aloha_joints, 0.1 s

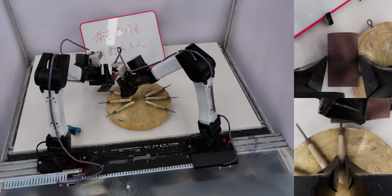R joints 43 106 61 5 -11 -10, 321 37 63, 41 65 -64, 85 -53 0, 15. L joints -15 106 55 15 26 -7, 414 110 66, 58 -62 -53, -50 -78 36, 66. Camera -739 62 1041, 72 -10 -69, -13 -99 0
[-0.268, 1.848, 0.952, 0.262, 0.454, -0.123, 0.78, 0.757, 1.855, 1.057, 0.088, -0.187, -0.167, 0.18]

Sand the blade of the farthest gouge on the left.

[-0.253, 1.755, 0.886, 0.175, 0.473, -0.104, 0.55, 0.753, 1.876, 1.043, 0.025, -0.187, -0.166, 0.00]
